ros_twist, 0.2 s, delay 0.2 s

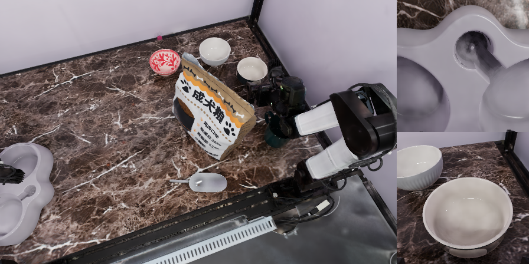R 360 -415 81, 92 -3 -39, -7 -99 -9, 93. L 269 424 95, -4 -9 -100, -96 29 2, 66. Camera -72 -34 790, 41 -15 -90, -32 -95 1

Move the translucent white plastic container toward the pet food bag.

right_twist: {linear: {x: 0.000, y: 0.000, z: 0.000}, angular: {x: 0.00, y: 0.00, z: 0.00}}
right_gripper: {position: 0.093}
left_twist: {linear: {x: -0.003, y: -0.002, z: -0.059}, angular: {x: 0.00, y: 0.01, z: 0.00}}
left_gripper: {position: 0.066}
